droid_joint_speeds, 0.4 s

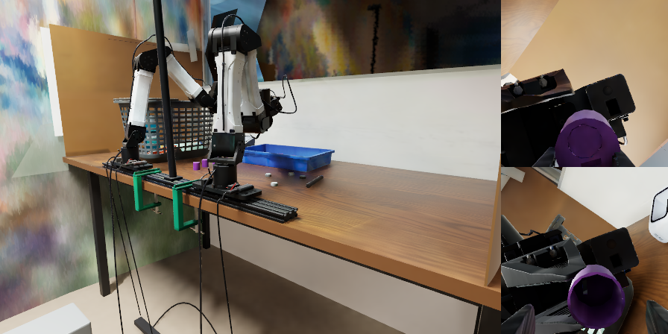R joints 16 95 23 79 -37 62, 340 -49 219, 60 79 9, 48 -27 -84, 54. L joints -16 102 57 25 70 -109, 353 -15 226, 4 -99 -13, 60 -8 79, 25. Camera -519 -792 242, 74 64 -20, 66 -75 0

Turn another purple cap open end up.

[0.02, 0.01, 0.01, 0.00, 0.02, 0.00, 0.45, 0.00, 0.00, 0.00, 0.00, 0.00, 0.00, 0.81]
